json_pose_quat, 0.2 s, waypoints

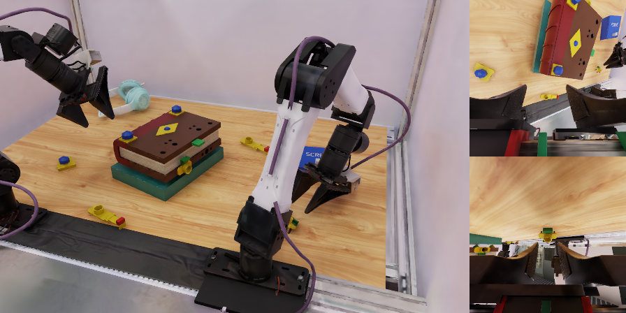R 199 -361 46, -39 29 -87, -57 -82 -2, 43. L 212 160 184, 53 -37 -76, -6 -91 41, 89. Camera -556 -440 623, 81 26 -52, 30 -95 0
{"right": {"position": [0.199, -0.361, 0.046], "rotation": [0.083, -0.924, 0.289, 0.236], "gripper": 0.043}, "left": {"position": [0.212, 0.160, 0.184], "rotation": [0.208, 0.939, 0.031, 0.273], "gripper": 0.089}}

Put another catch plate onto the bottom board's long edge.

{"right": {"position": [0.194, -0.359, 0.049], "rotation": [0.077, -0.922, 0.286, 0.250], "gripper": 0.044}, "left": {"rotation": [0.208, 0.938, 0.030, 0.274], "gripper": 0.090}}
